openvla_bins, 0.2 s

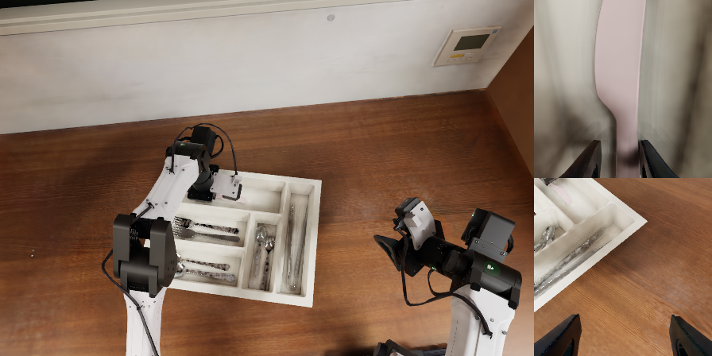R 252 111 725, -48 -23 85, 78 -56 28, 56. L -162 42 989, 3 37 93, -14 92 -36, 25. Camera 917, -2 -45 -89

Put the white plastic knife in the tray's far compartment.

128 128 128 128 128 128 154 129 127 127 128 128 128 68
